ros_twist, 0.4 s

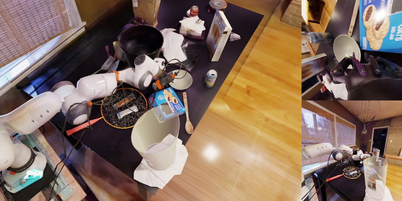R 902 -140 58, 50 -25 -83, -76 34 -55, 42. Camera 236 -654 1174, 37 38 -85, 72 -69 0

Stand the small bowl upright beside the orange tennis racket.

twist: {linear: {x: 0.000, y: -0.001, z: 0.002}, angular: {x: 0.00, y: 0.00, z: 0.01}}
gripper: {position: 0.000}
